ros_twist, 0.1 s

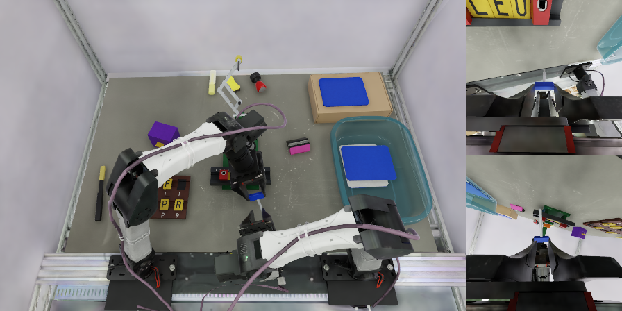R 112 -28 139, 68 -10 -73, -16 95 -27, 30. L 176 -20 140, -18 -32 -93, 15 -94 30, 43. Camera -167 8 959, 49 4 -87, 1 -100 -4

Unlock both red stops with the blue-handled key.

right_twist: {linear: {x: -0.053, y: -0.084, z: 0.039}, angular: {x: 0.76, y: 0.84, z: -0.51}}
right_gripper: {position: 0.031}
left_twist: {linear: {x: 0.057, y: 0.049, z: 0.060}, angular: {x: -0.09, y: -0.42, z: -0.92}}
left_gripper: {position: 0.033}
